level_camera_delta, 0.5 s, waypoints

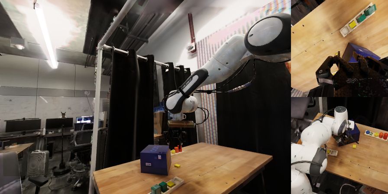R 166 210 748, -7 99 11, -100 -7 0, 52. Camera 366, 1 -14 99, 100 5 0

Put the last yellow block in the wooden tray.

R529551586514432500501
